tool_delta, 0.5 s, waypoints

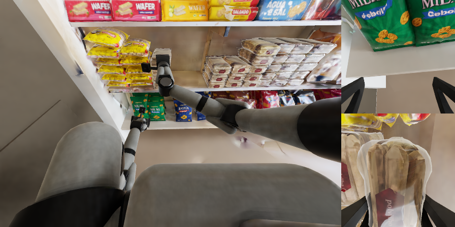R -47 208 623, -11 2 99, 1 -100 2, 50. L -232 621 527, -15 66 73, 97 24 -2, 89. Base. Camera 415, 0 72 70, 100 0 0

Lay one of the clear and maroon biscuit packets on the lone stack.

R511491501500500500494 L500500500500500500500 B500500500
